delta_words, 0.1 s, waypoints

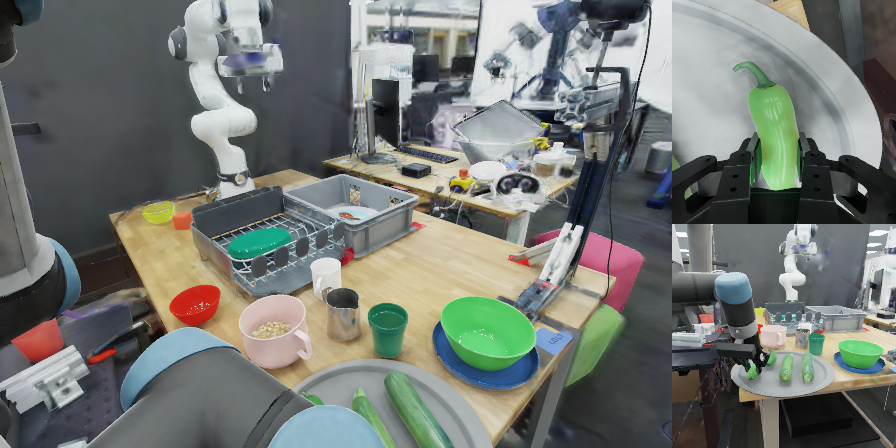R -50 478 207, -12 93 35, -95 0 -32, 25. Camera 506, -3 42 91, 100 6 0

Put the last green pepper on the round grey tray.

R up 1 near 1 tipaway 0 open 15
